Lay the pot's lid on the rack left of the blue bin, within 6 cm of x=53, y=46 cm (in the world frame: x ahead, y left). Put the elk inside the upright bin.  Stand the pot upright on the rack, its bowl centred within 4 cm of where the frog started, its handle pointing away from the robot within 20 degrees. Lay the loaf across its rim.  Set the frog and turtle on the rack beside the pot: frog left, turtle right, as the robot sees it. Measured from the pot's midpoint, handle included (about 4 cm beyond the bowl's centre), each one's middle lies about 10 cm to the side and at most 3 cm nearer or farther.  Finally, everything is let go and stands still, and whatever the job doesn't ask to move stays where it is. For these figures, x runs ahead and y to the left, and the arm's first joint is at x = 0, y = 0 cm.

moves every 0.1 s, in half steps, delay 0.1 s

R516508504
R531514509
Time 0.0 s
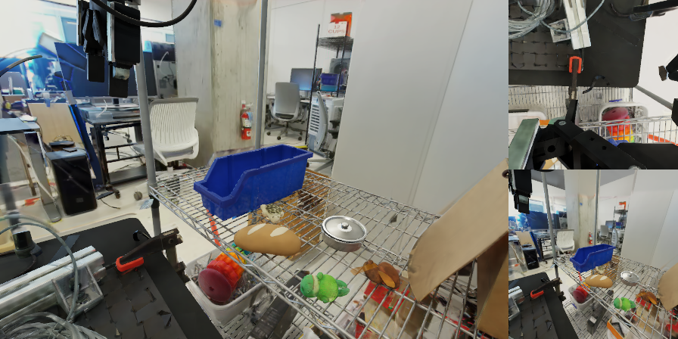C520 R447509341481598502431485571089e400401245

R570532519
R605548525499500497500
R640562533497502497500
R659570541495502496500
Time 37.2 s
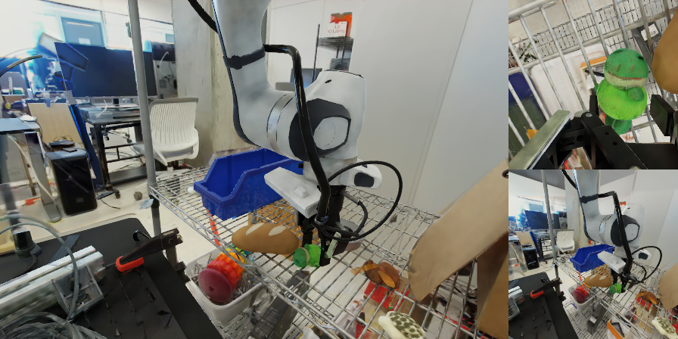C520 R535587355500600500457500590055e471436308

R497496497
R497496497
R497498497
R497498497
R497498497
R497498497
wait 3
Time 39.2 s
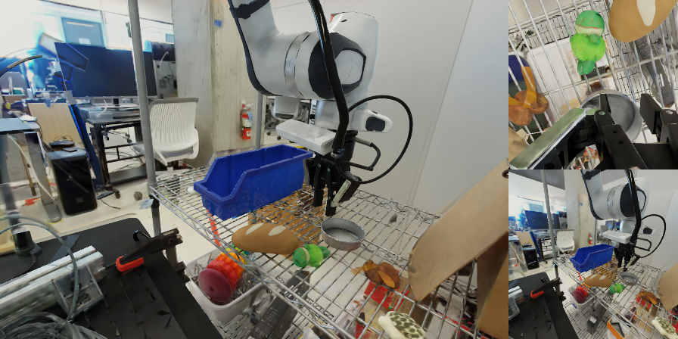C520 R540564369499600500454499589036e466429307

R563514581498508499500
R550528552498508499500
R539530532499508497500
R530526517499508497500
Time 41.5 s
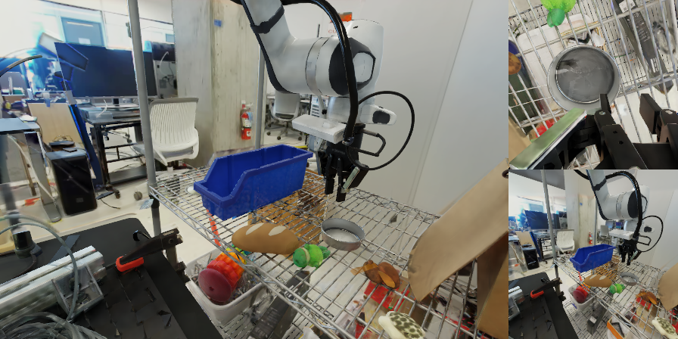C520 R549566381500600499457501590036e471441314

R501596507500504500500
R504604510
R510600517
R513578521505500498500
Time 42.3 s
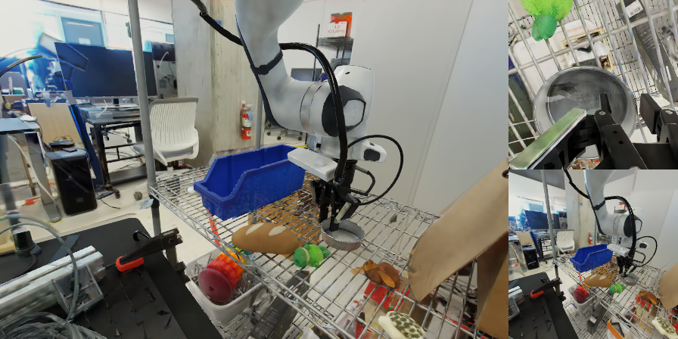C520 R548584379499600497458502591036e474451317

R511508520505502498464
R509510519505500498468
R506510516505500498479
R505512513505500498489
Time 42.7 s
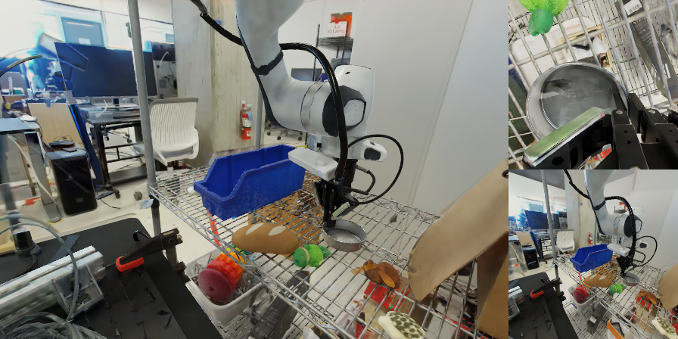C520 R549583380499600498458502591010e474452317

R502512510504500500493
R501512507504500500493
R501512507503500499493
R500512504
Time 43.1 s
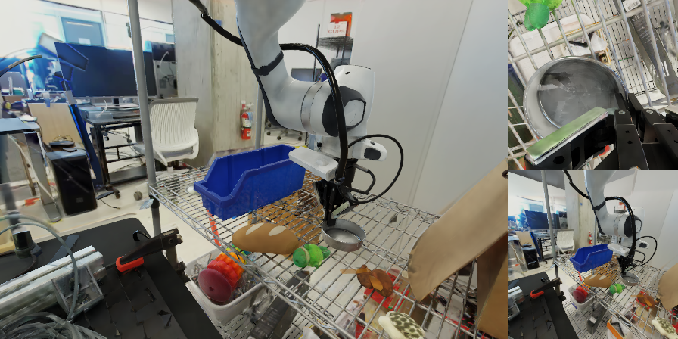C520 R549584381500600499458501591008e474452317

R498512504
R499512502
R499512502
R499496502
R499482502
R497448501
R497414501
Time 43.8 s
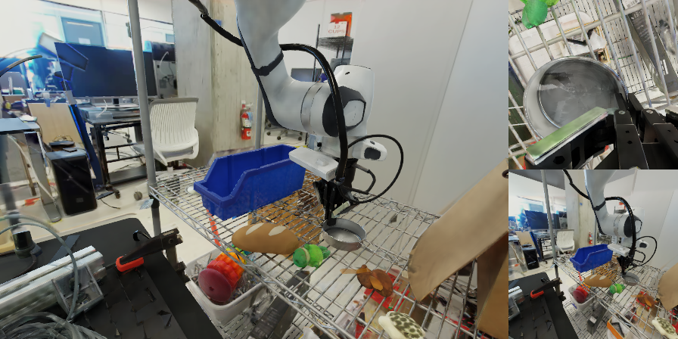C520 R550583382501600499458501591008e474451317

R494388498
R491370492
R483382484498500506493
R477402477495500507493
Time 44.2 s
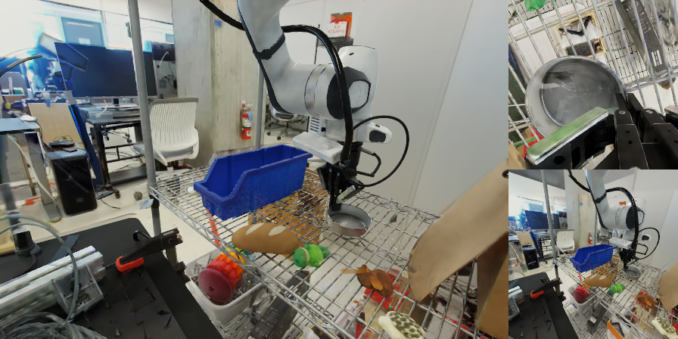C520 R552573385503600502458500591007e473448316

R473434471495500507493
R471456470495500507493
R474470469495500507493
R475474472495500507493
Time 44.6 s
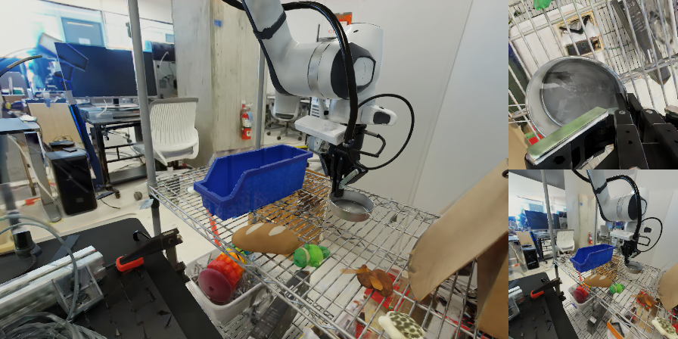C520 R552566385502600502458499591007e471443314

R477472473495500507493
R478470475496500505493
R481470479
R485474483
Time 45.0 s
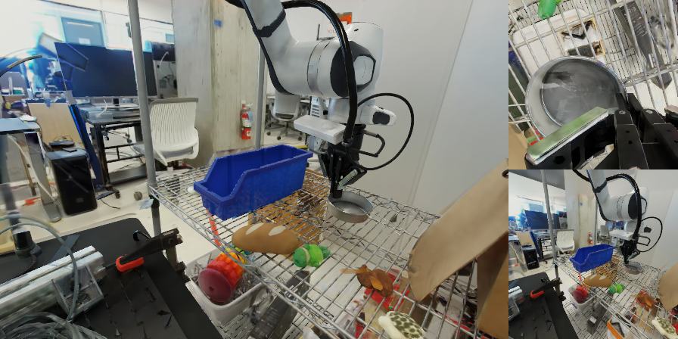C520 R550565383500600500458500591007e471442314

R491482490
R496494494
hold
R501508503
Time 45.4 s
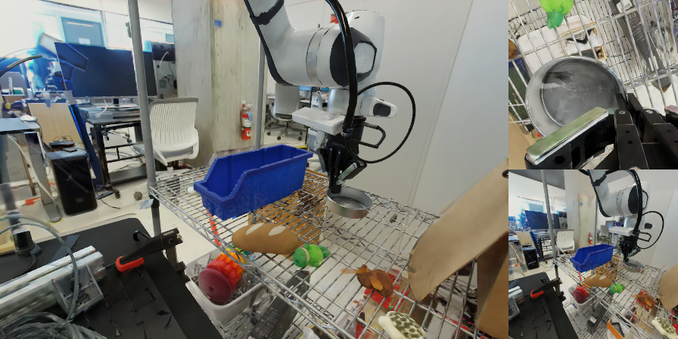C520 R549562381500600500459500591007e470438312

R505508504
R506504507
R508504508
R506504507
R506504507
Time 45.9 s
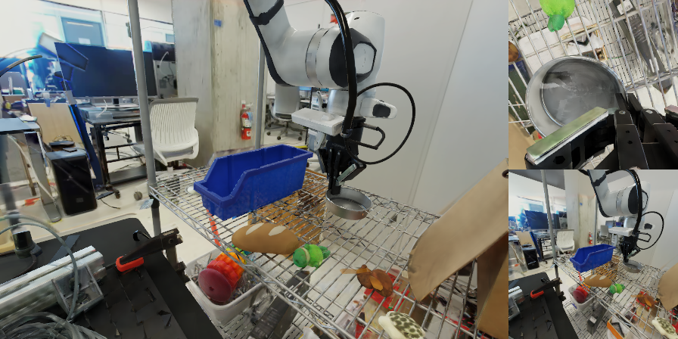C520 R548562381499600500458500591007e469438312

R508504508
R508504508
R508504506
R507504505
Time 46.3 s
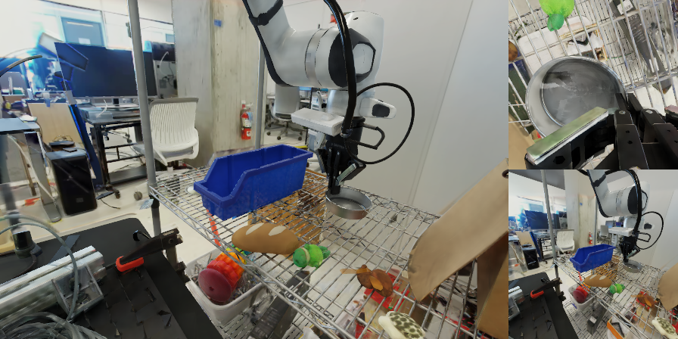C520 R548562381500600500458500591007e469438313

R505502504
R503502503
hold
hold
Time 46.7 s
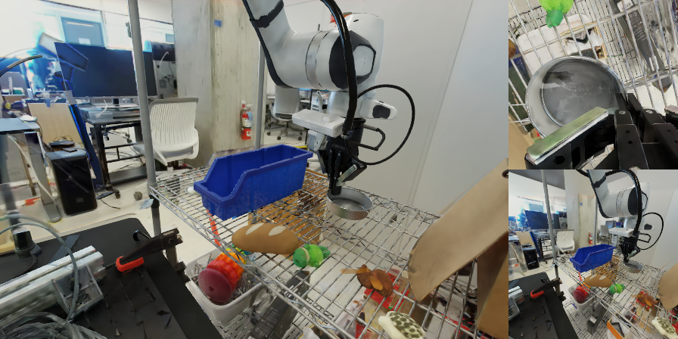C520 R549563382500600500458500591007e470439313

hold
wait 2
R491500481499496502493
R483500464499492502493
R465502429500458500493
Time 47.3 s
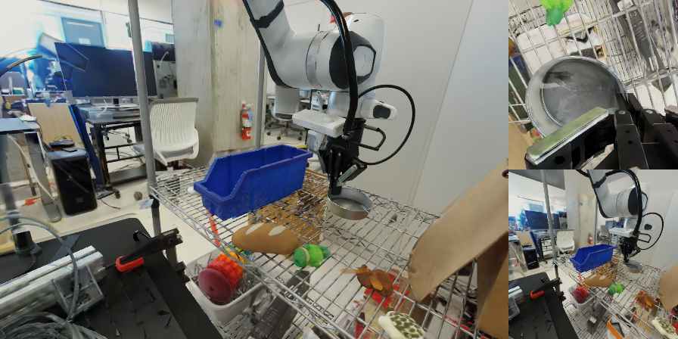C520 R549563381500600500456500590007e470438312

R448500398500426500493
R434492374499396502493
R425484364499378502493
R421478364499368502493
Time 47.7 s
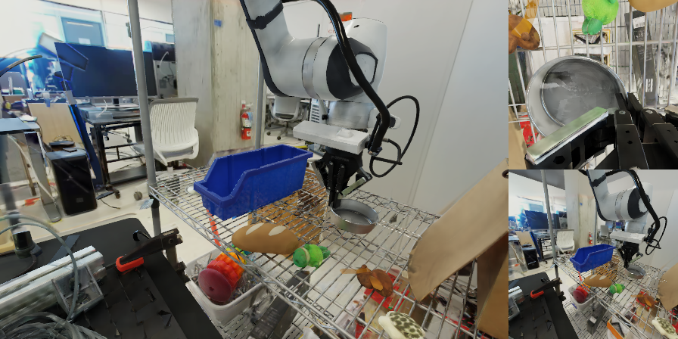C520 R546566371500600500427500568007e470434308

R417476367500364500493
R415476368501362498493
R413478372501360498493
R413478372501360498493
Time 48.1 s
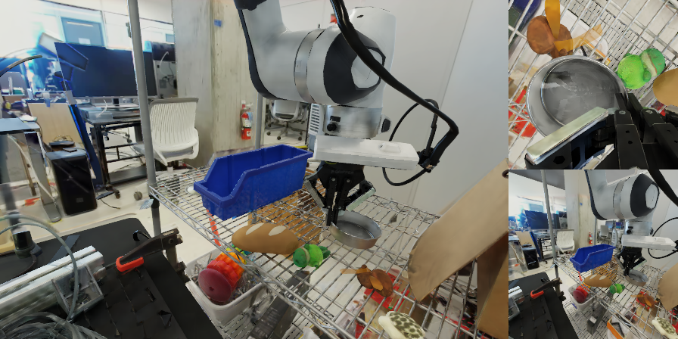C520 R537567350499600500400499498007e470424295

R416480371501360498493
R415488366500386496493
R414498359500414496493
R424530387500448496493
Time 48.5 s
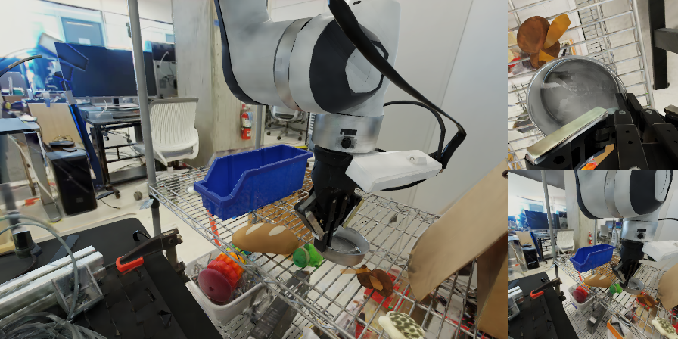C520 R530568334498600500416499446007e469418286

R437558419499470497493
R455570457501482498493
R472574484501488498493
R483562499502492496493
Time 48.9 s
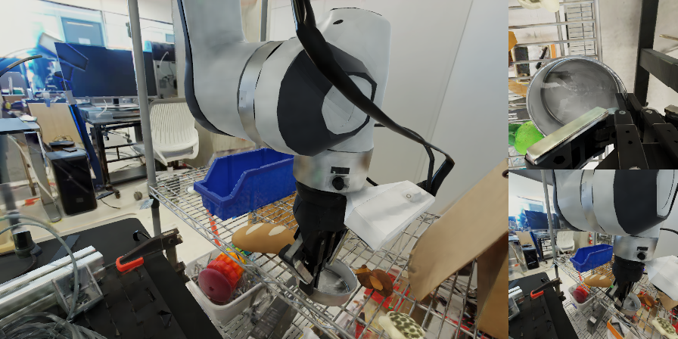C520 R522576321499600500425499434007e470418282

R490548504502494496493
R496524509
R494514508
R502514505
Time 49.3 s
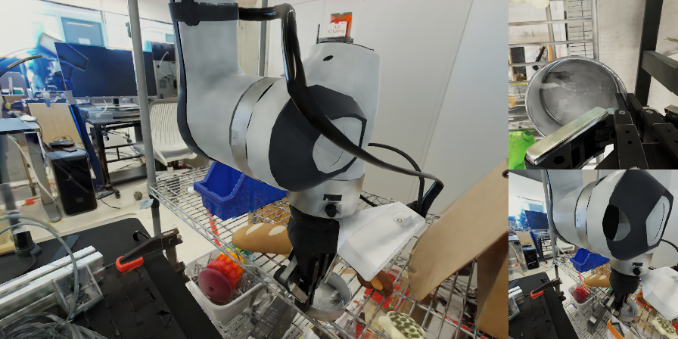C520 R522582321500600501426500432007e473422284

R510514502
R520514498
R528514495
R528512490
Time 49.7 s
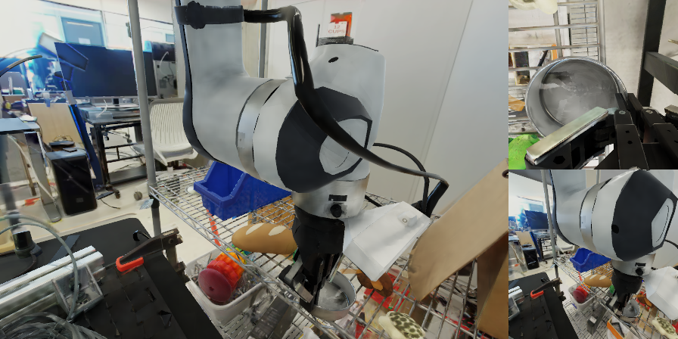C520 R525582321501600501426501433008e474423284

R526512489
R513512490497496503493
R503512493498496504493
R493512495498496504527
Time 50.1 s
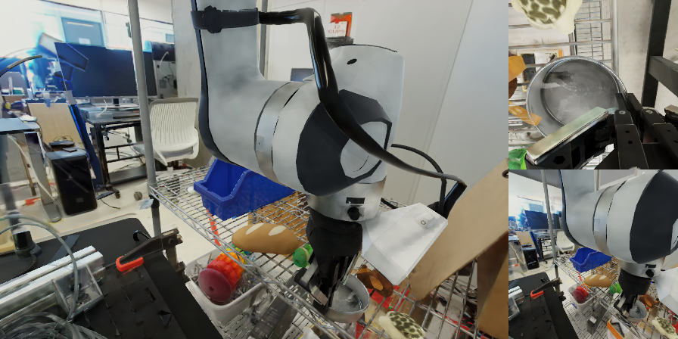C520 R529582320502600501426502433007e476424283

R492512494498496504527
R489512495498496504525
R493506497498494504516
R496500500499496502506
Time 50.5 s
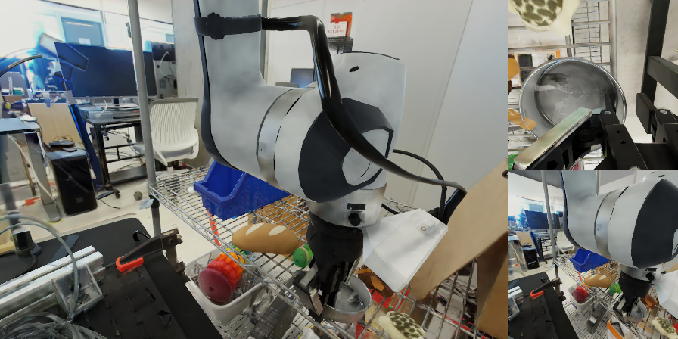C520 R529584320500600500426501433031e476425283

R497494503
R497492503
R497494503
R497494501
